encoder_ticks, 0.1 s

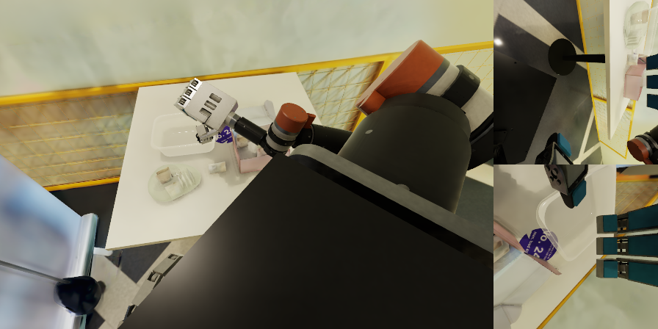R joints 110 -71 53 104 121 33 51, 587 -403 155, 36 -34 -87, -80 37 -48, 27, tips -99 -65 136, -96 -106 132, -69 -121 128, -43 -136 124. L joints -69 -85 -43 86 -143 -45 -35, 213 1 73, -7 -47 -88, 78 -57 25, 143, tips -105 37 147, -156 203 128, -126 220 127, -95 236 126. Torso joints 497. Base. Head -52 53. Camera 104 -52 690, 38 -47 -80, -79 -62 -1
3303,1243,2650,3233,3424,2427,2629,27,-99,-65,136,-96,-106,132,-69,-121,128,-43,-136,124,1268,1084,1558,3028,420,1539,1648,143,-105,37,147,-156,203,128,-126,220,127,-95,236,126,497,0,0,2048,1456,2655

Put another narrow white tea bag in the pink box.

3314,1236,2622,3238,3421,2477,2614,28,-99,-64,137,-96,-106,132,-69,-121,129,-43,-136,124,1268,1084,1558,3028,420,1539,1648,144,-105,37,147,-155,202,129,-126,220,127,-96,236,126,497,0,0,2048,1457,2654
